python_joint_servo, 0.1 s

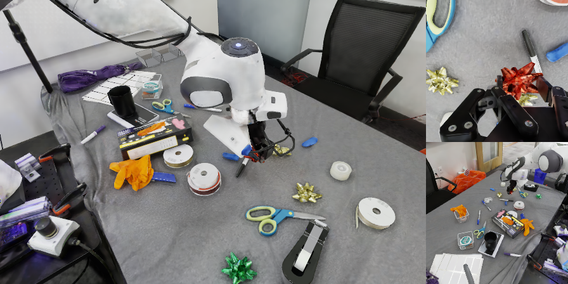R joints -26 47 -5 -91 19 147 -45, 648 -353 84, 21 1 -98, 0 100 1, 55. Camera 269 -722 611, 40 62 -67, 81 -58 -6
arm.servo_j([-0.446, 0.824, -0.085, -1.582, 0.332, 2.568, -0.781])
arm.gripper.move(0.055)

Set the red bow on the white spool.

arm.servo_j([-0.270, 0.493, -0.231, -2.100, 0.373, 2.779, -0.449])
arm.gripper.move(0.014)
